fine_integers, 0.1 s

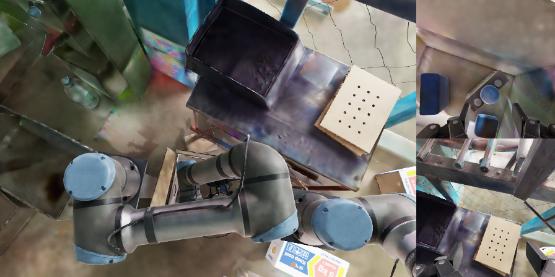R 367 -372 1042, 48 0 -88, 0 -100 0, 88. L 32 -44 233, 24 -4 -97, 32 -94 12, 61. Camera 3 14 1527, 20 4 -98, 19 -98 0
36706,-37185,104193,30412,2,7831,8759,3214,-4442,23263,29932,5147,3460,6123

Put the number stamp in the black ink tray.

36706,-37185,104195,30412,2,7832,8760,3037,-4663,22075,29861,5159,3454,7504
